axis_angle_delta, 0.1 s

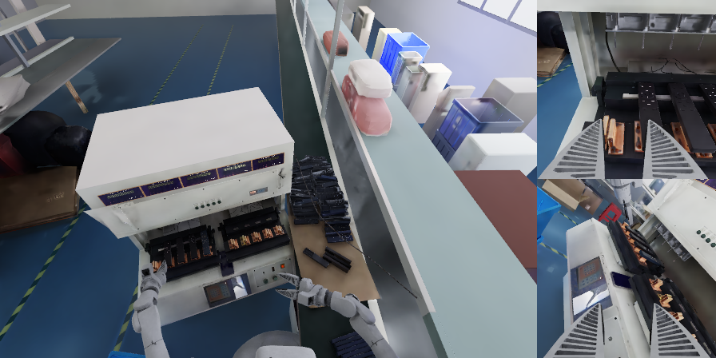R 423 10 120, 39 85 -36, 75 -6 66, 64. L 501 640 106, 77 32 -55, 38 -93 0, 56. Camera -41 20 1322, 69 4 -72, 4 -100 -2

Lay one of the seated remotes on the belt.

right position: 0.0 0.0 0.0; gripper: 6.6
left position: 1.6 -3.0 0.2; rotation: -0.26 0.84 -0.48 2.3; gripper: 5.7
